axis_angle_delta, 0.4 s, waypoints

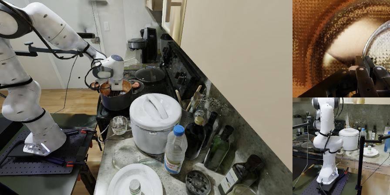R 342 270 36, -21 14 -97, 52 85 1, 6. Camera 556 -519 639, 2 80 -59, 100 -2 0

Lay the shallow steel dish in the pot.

position: 0.0 -0.1 0.0; rotation: -0.30 0.47 -0.83 0.2; gripper: 2.1
